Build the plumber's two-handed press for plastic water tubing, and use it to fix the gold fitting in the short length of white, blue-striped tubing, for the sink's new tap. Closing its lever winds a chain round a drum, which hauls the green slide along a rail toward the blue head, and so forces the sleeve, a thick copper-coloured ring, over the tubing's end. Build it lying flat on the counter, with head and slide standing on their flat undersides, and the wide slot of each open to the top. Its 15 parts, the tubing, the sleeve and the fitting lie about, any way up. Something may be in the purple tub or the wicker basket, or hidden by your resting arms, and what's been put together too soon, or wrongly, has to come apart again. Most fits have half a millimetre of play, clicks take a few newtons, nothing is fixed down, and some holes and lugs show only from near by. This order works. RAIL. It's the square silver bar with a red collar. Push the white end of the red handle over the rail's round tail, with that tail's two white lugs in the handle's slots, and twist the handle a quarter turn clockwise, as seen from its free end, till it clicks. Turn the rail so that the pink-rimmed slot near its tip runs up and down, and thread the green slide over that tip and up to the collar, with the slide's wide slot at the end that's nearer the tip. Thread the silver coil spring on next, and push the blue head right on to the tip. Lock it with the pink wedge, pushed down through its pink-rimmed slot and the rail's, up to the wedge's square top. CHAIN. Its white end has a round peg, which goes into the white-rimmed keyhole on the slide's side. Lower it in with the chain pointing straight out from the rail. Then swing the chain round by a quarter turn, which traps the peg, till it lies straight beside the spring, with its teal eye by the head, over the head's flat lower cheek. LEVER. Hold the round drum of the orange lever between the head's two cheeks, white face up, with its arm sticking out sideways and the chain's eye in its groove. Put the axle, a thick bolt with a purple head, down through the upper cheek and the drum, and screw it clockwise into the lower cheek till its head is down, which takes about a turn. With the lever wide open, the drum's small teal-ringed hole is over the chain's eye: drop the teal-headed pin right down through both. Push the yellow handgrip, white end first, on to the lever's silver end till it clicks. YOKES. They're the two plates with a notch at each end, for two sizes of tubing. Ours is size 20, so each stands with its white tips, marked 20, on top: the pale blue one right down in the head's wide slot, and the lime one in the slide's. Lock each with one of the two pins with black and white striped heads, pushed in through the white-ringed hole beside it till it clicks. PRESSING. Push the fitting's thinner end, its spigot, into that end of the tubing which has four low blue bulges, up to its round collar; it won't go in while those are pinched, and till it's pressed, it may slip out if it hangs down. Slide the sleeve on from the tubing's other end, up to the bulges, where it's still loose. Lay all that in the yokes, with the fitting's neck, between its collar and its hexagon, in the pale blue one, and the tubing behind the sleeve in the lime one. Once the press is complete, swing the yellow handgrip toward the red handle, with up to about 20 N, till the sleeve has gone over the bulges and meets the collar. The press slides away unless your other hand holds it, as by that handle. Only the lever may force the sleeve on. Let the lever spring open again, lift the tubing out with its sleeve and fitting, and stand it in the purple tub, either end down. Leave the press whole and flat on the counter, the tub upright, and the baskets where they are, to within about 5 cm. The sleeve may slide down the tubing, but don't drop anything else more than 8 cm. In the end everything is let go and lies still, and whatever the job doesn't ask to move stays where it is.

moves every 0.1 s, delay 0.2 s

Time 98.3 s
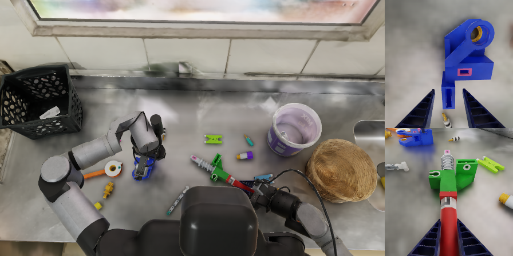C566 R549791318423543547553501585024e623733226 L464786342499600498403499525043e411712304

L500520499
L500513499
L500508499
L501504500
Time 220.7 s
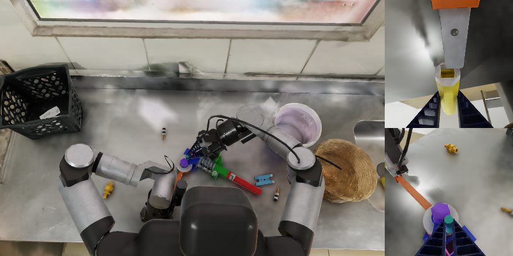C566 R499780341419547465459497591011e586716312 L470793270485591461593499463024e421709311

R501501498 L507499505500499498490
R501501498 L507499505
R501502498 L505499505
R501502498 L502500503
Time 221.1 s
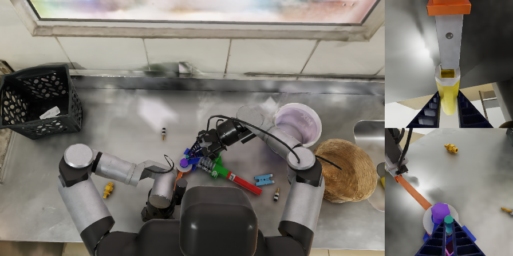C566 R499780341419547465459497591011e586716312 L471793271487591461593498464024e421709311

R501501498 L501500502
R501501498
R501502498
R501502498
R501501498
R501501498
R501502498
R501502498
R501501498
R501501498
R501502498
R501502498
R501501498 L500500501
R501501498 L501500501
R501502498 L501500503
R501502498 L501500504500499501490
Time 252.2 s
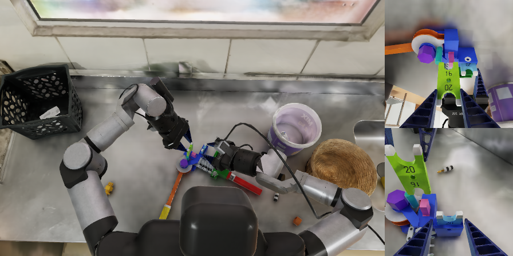C566 R517780350423547543549499587048e621721282 L501764345541588479546500589035e427708314

R527485497500495487500 L505496498
R533485497499494482500 L512488498
R542481502499492476500 L531482500
R547482501498490472500 L547479502
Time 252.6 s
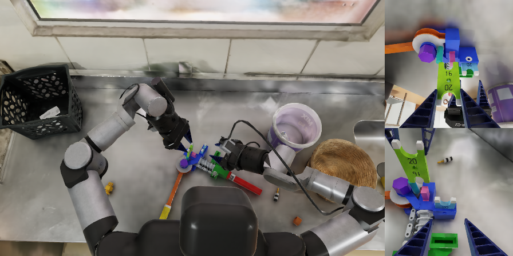C566 R528776348431561538543492590048e624710282 L503763344540589478547501588035e430708315

R555479503498491471500e497478504 L553499500
R558479501497491471500e496484505 L551519502
R561478496495491473500 L535525501
R562477492493491475500 L521520501
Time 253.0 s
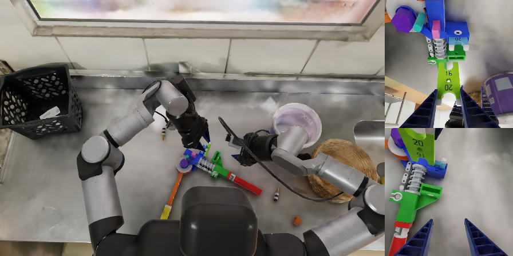C566 R551770346459588524523485596048e623698284 L523763344540589478547501588035e442707318

R557481487492493478500 L508510503
R551485484491494481500 L503503500
R540491484492495487500 L501498502
R531493486494496491500 L501498501
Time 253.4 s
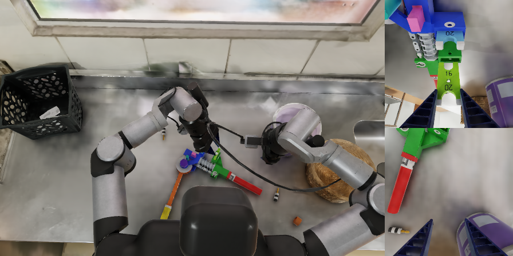C566 R574763339487599507507493600048e622692284 L528769344540589477547501588035e448710319

R519498489496498494500e499484496 L501498501
R511500494498499496500 L501498501
R504501498 L500499501
hold
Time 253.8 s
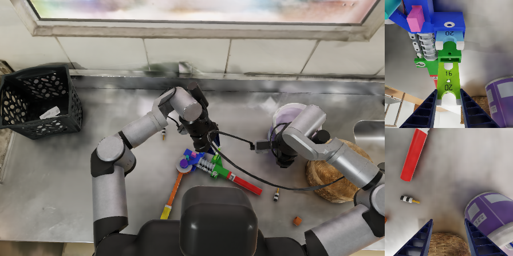C566 R583761335496600501502500600048e621688284 L528769344540589478547501588035e448710319

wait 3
L500501501499500499490
L500503502499500498490
L500506501
L500507500
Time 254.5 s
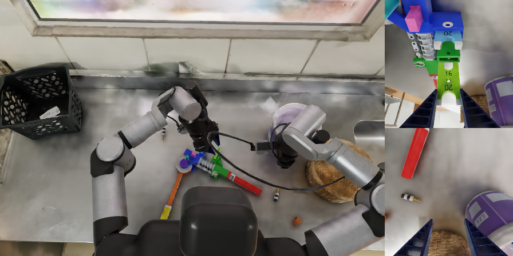C566 R583761335497600500502500600048e621687283 L528769345541588478547501588035e448710319

L500507499
L500507499
L500506499
L501505499
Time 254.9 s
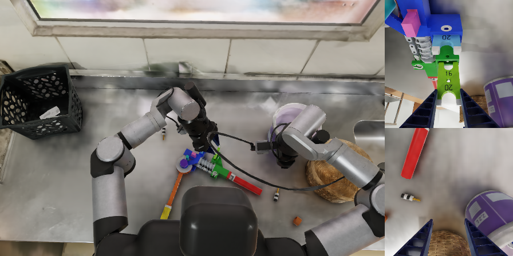C566 R583761335497600500502500600048e621687283 L528771345542588477546500589035e448711319

L500505499
L500504499
L500502500
L500502500
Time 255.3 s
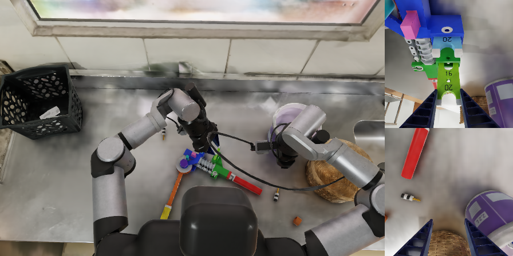C566 R583761335497600500502500600048e621687283 L528771345542588477547501588035e448712319

L500502500
L500502500
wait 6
L500503500
L500506500
L500511500
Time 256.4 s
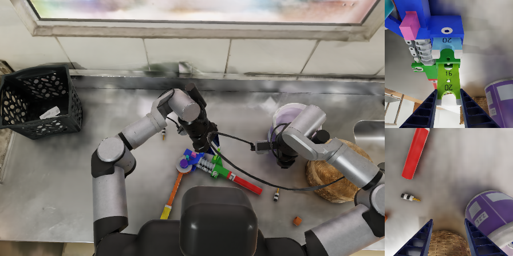C566 R583761335497600500502500600049e621687283 L528772345542588477547501588035e448713319

L500514500
L500516500
L500515500
L500513500
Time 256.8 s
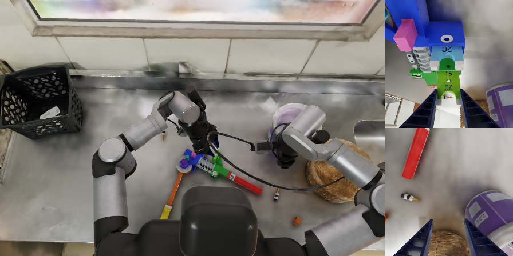C566 R583761335497600500502500600049e621687283 L528778345542588477547501588035e448715319

L500511500
L500507500
L500504499
L500502499
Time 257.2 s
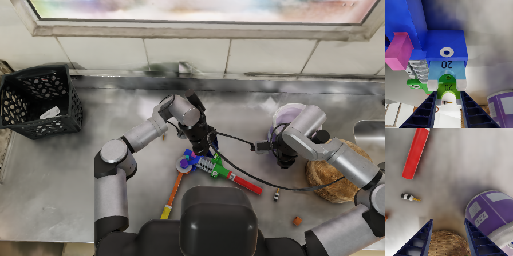C566 R583761335497600500502500600049e621687283 L528782345542588477547501588035e449717318

hold
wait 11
R501500497500498500489 L500501500500500499514
R501501495500495500489 L500501500500500499514
R502504491500489501493 L500501500500500500512
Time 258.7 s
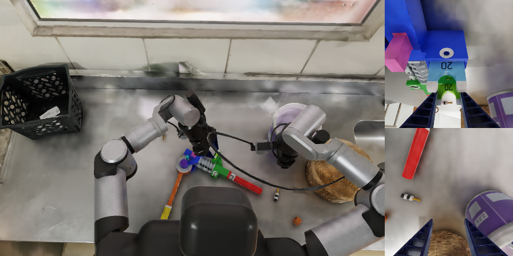C566 R583761334497600500501500600044e622687283 L528782345542588477547500588036e449717318

R503507488499484501500
R505511482499479500500e506492485 L498496501
R504514478500474500500e508491481 L496493501
R506519473499471500500 L491485503500501500500
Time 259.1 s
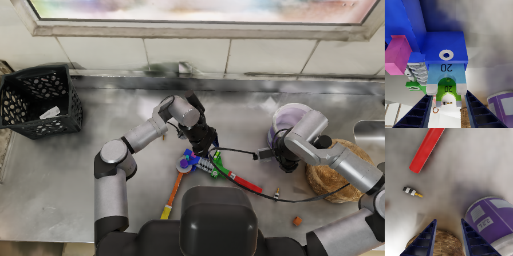C566 R584764330496600500478500597038e624686278 L528782345542588477547500588048e448717318

R506522472499470500500 L488479504501503501500
R506526469499470499500 L477474507503507503500
R505528468499470500500 L468472507504511504500
R504530467499471500500 L457475510506517506500
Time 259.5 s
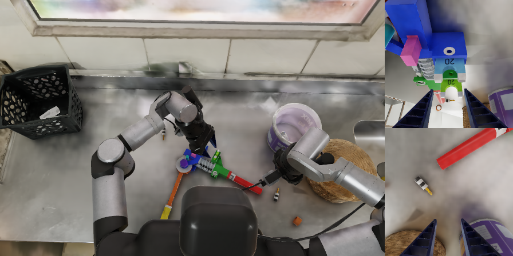C566 R586772320498600499438500578038e627685270 L522776346539589476552500585048e447713319

R504530468499473500500 L451479511507522508500
R502526471499477500500 L446488518509524510500
R502521475499482500500 L444496522511526510500
R501515482499488500500 L448506527512527509500
